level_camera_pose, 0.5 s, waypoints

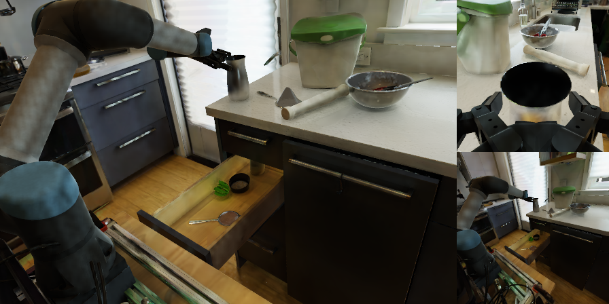R -16 307 1161, 87 39 -32, -34 -1 -94, 85. Camera 438, -6 50 86, 99 12 0
R496577540587539468466499406085

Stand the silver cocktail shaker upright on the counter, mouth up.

R481565546587539469466500406085
